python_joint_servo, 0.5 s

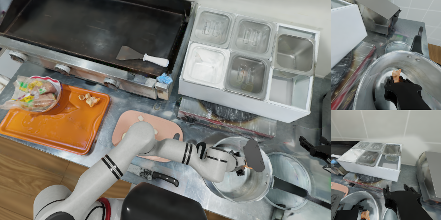R joints 2 51 -57 -95 -84 -78 170, 409 -407 310, 71 22 -67, 29 -96 0, 61. L joints -103 -117 128 59 115 58 -203, 301 -263 118, 22 -50 -84, -92 -39 0, 29. Camera 146 20 901, 34 11 -93, 31 -95 0
right.servo_j([0.029, 0.882, -0.988, -1.664, -1.458, -1.358, 2.959])
right.gripper.move(0.061)
left.servo_j([-1.799, -2.037, 2.239, 1.038, 2.001, 1.019, -3.548])
left.gripper.move(0.029)

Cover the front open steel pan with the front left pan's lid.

right.gripper.move(0.063)
left.servo_j([-1.800, -2.104, 2.335, 0.941, 2.016, 0.865, -3.574])
left.gripper.move(0.022)
